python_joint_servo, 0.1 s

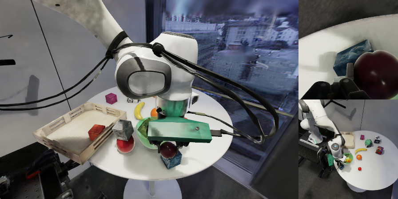R joints -10 20 -17 -125 11 144 -75, 503 -250 78, 1 0 -100, -66 75 -1, 55. Camera 260 -417 429, 60 64 -48, 72 -69 -1
arm.servo_j([-0.167, 0.342, -0.296, -2.187, 0.197, 2.515, -1.310])
arm.gripper.move(0.055)

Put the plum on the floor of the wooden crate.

arm.servo_j([-0.160, 0.325, -0.302, -2.199, 0.183, 2.503, -1.299])
arm.gripper.move(0.015)
